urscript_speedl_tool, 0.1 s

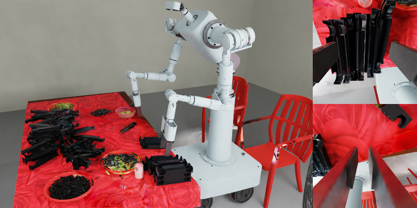R -124 826 2033, 15 99 -1, -6 2 100, 17. L 48 804 1453, -14 99 -3, -22 0 98, 88. Camera 964, 0 34 94, 100 0 0

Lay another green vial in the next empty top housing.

speedl(in_tool([0.194, 0.526, 0.111, 0.06, 0.16, -0.10]), a=5) # right
rq_move(209) # right
speedl(in_tool([0.000, 0.000, 0.000, 0.00, 0.00, 0.00]), a=5) # left
rq_move(2) # left
